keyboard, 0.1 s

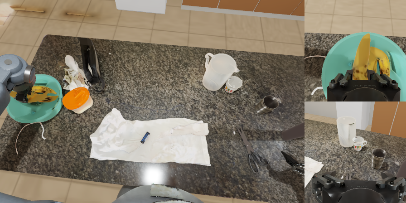R 512 660 116, -20 60 78, 97 0 24, 103. L -575 752 357, -41 91 8, 10 -5 99, 34. Camera 886, 0 91 41, 100 0 0

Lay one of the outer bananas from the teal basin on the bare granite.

L> x2
